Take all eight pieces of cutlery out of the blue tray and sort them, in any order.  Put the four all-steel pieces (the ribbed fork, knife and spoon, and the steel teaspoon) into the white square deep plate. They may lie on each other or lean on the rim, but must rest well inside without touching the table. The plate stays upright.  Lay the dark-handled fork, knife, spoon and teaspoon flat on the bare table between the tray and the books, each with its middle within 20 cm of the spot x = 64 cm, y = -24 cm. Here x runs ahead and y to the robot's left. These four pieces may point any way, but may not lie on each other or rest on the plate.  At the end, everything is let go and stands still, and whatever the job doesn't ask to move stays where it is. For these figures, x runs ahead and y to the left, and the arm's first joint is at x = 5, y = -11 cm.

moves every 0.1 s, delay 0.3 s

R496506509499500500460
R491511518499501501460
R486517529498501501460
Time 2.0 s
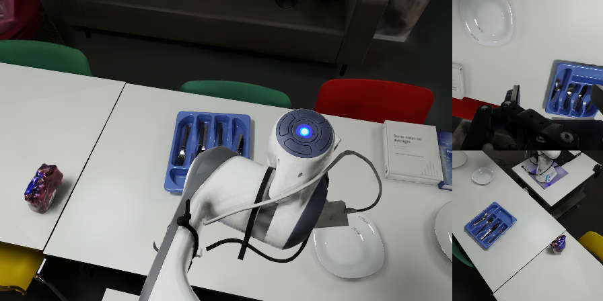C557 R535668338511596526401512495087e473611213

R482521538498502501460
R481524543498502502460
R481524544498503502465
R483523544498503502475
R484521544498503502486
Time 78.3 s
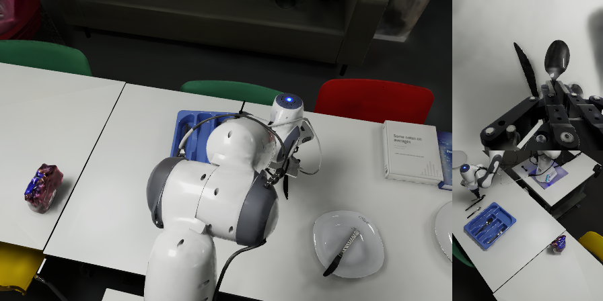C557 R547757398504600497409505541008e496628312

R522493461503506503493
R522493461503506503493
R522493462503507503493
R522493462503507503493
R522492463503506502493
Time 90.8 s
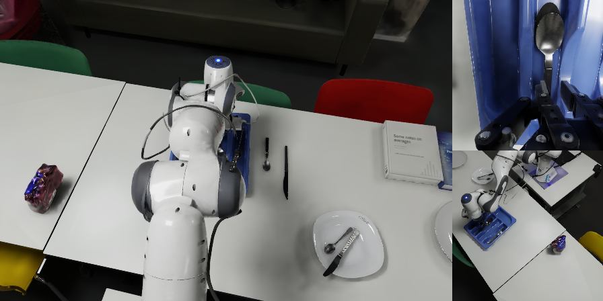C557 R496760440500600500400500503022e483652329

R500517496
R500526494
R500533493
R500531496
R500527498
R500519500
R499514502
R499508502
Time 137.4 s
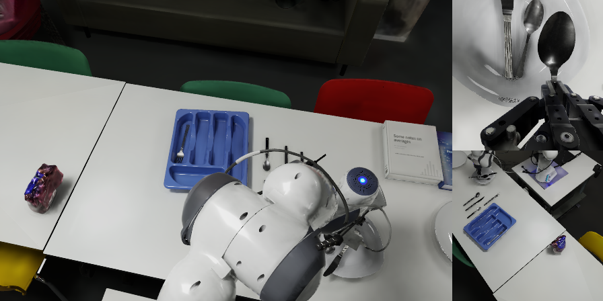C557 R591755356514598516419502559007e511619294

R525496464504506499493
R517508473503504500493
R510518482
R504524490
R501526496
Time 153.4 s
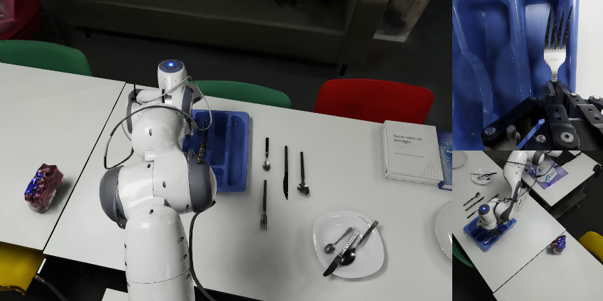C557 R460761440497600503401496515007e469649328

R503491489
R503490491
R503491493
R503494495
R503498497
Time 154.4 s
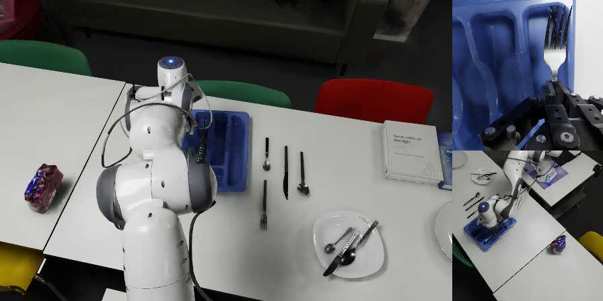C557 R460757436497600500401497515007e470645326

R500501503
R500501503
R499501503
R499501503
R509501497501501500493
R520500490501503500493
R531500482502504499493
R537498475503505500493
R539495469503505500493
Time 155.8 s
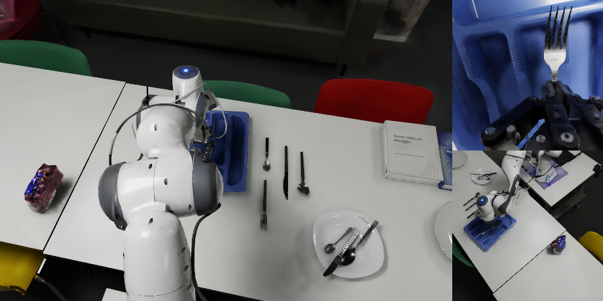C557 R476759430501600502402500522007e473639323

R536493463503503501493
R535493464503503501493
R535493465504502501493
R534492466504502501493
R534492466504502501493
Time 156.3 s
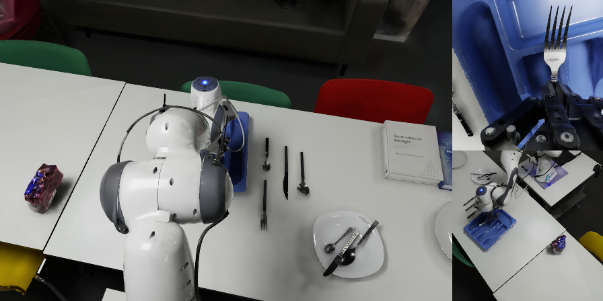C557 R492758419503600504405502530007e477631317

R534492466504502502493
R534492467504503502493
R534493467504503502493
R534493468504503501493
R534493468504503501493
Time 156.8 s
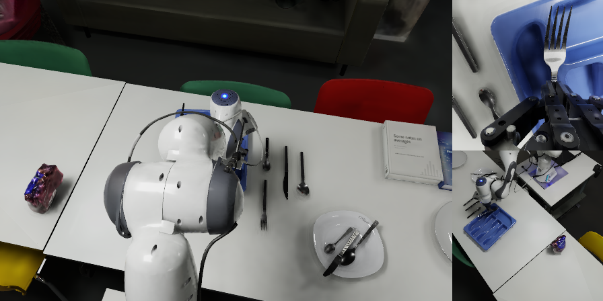C557 R507757409505600506406503535007e481625312

R533493469505503501493
R533492469505502501493
R534492470505502501493
R534492470504503501493
R534492470504503501493
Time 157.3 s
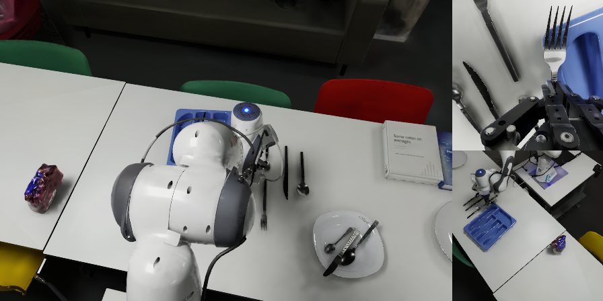C557 R522757398507599508409503542007e486621307

R534493471505503501493
R534493471505503500493
R535493471505503500493
R535493471505502500493
R535492471505502500493
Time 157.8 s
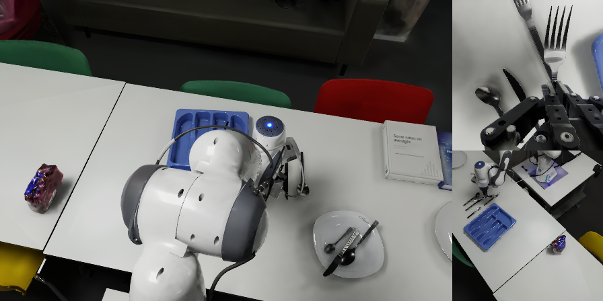C557 R537756388509599510412503548007e490618303

R535492471505503500493
R535492471504503499493
R535492472504503499493
R535493473505503499493
R535493473505503499493
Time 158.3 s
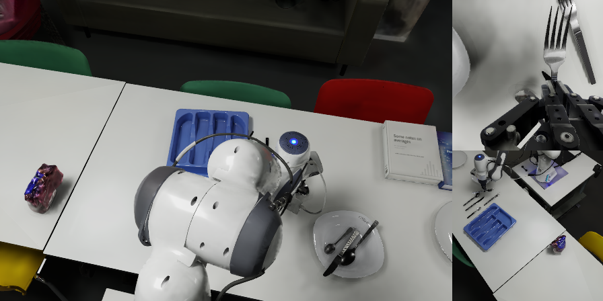C557 R552756378510599512415502553007e495617299

R536493472505503499493
R536493472505502499493
R536493473505502499493
R536493474505502499493
R535493475505503499493
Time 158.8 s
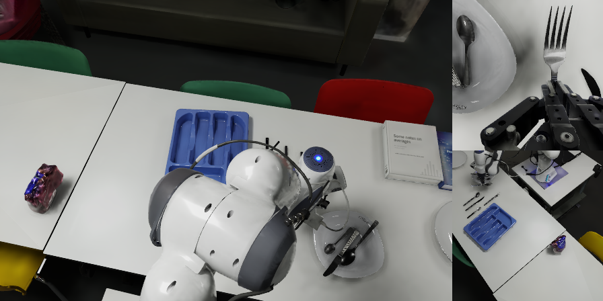C557 R567755368513598514419502559007e500616296

R535493476505503499493
R535493477505503498493
R537495478505502498493
R538497480505502498493
R527498488504501499493
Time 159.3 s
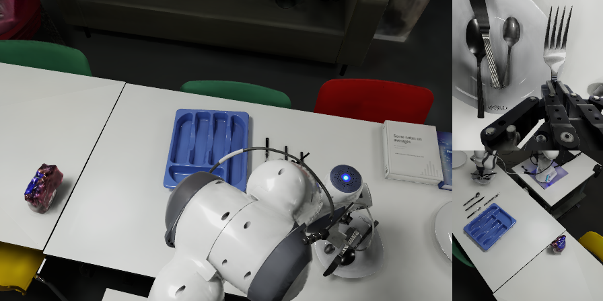C557 R582754357515598515423502564007e505616293

R520510494503500499493
R513520500
R511527503503499499493
R510529504
R510526504
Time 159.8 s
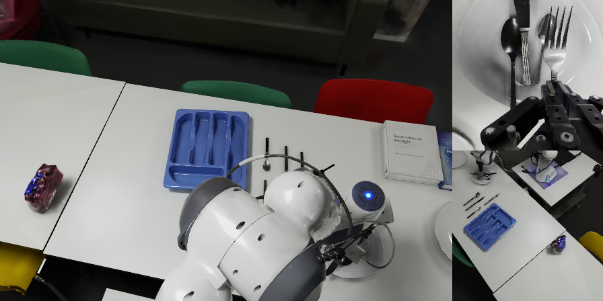C557 R592754348516597517426501567007e510617291

R509521505
R508516505
R508513506
R508509505
R507509505
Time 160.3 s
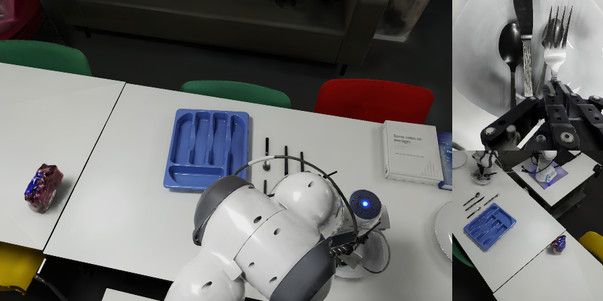C557 R593762348516597517426500568007e514621293

R507510504
R507511504
R507509504
R507507504
R507504504
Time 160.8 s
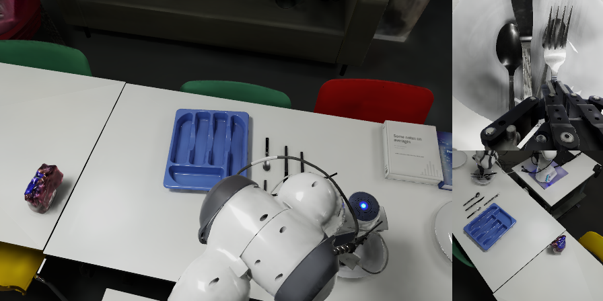C557 R593765348516597518426500567007e516623295

R506502504
R505502502
R504502501
R502501501500500499514
R500500501500500500513
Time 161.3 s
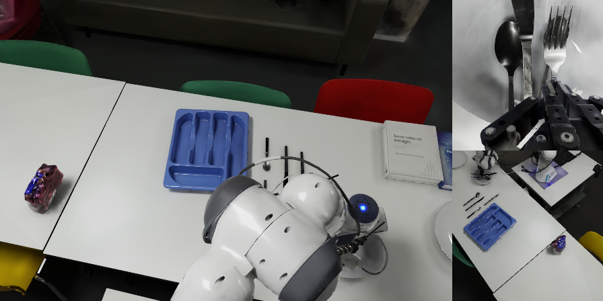C557 R594767349517597519426500567007e518624295

R499500501500500500513
hold
hold
hold
hold
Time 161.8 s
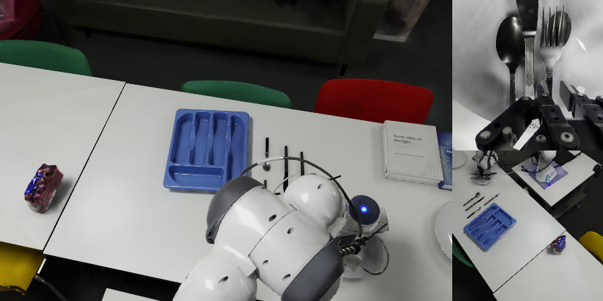C557 R595767349517597520426500567020e519625295

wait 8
R499488499
R499476499
R499462498
R498451498
R495444495498500503500
R493442492497501504500
R492442488496502505540
R492444486495502506540
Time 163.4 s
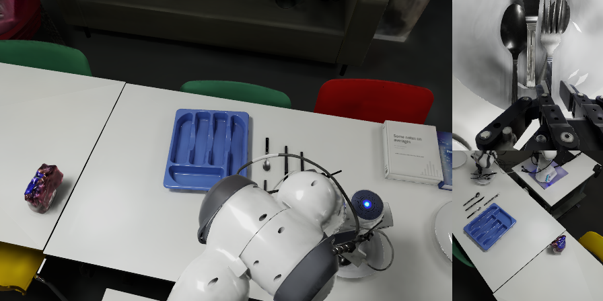C557 R597760351519596520425501566020e515621294

R492446485494502506540
R494447485494502506540
R497447486494502506540
R499448486494502506536
R500448486493502506526
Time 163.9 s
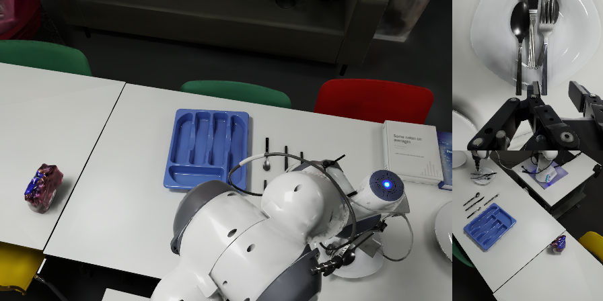C557 R597741349515597517424500565047e507613286

R501448485493502505517
R502448485492502505508
R502448485492503505500
R502451486492503504500
R503454486492503504500
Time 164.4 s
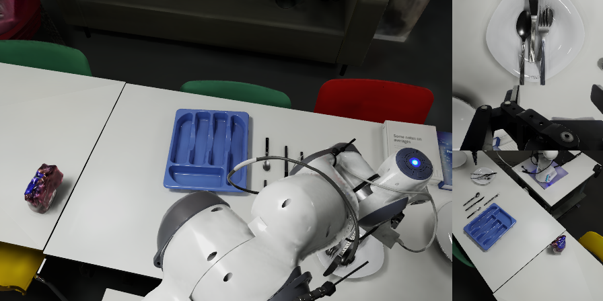C557 R597723347509599512424498565088e502608279

R502468487493503502500
R502481488494503501500
R501491489495503501500
R500495489495503501500
R501496489495503500500
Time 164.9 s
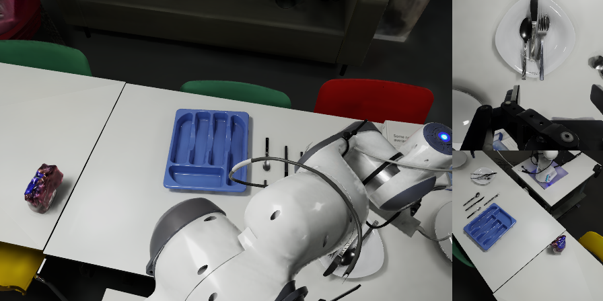C557 R598708345504600508424498565087e501607276

R501495490496503500500
R501495492497503500500
R500496495
R500497497
R499498499
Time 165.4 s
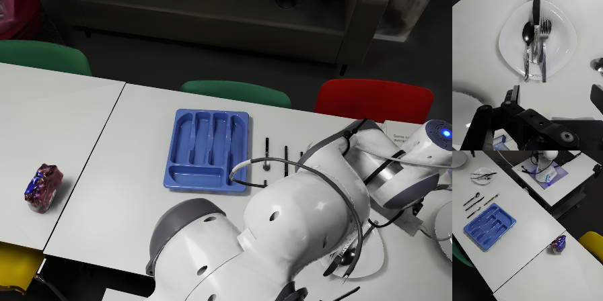C557 R598707344503600505425499566087e501607276

hold
hold
hold
hold
hold
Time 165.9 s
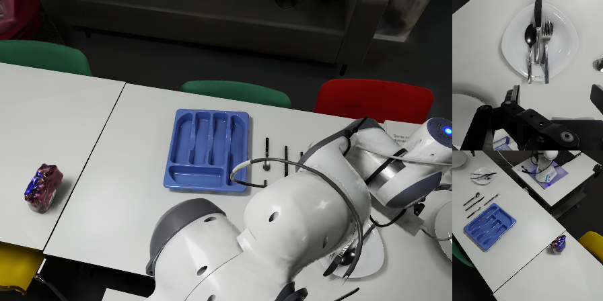C557 R599706343503600504426500567087e501607276

hold
hold
hold
hold
hold
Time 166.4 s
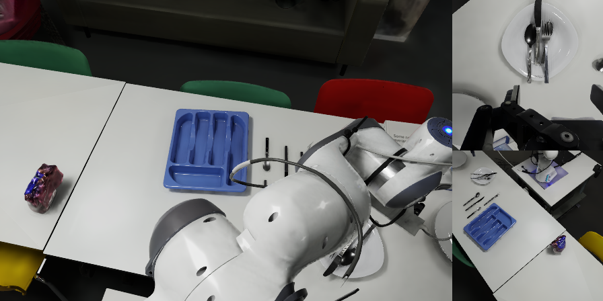C557 R598706343504600504426500567087e500607276

hold
hold
hold
hold
hold
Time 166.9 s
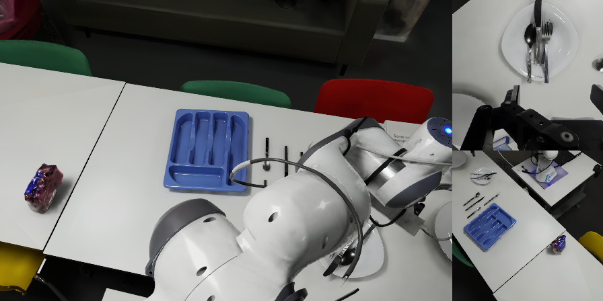C557 R598706343503600504426500567087e500607276

done
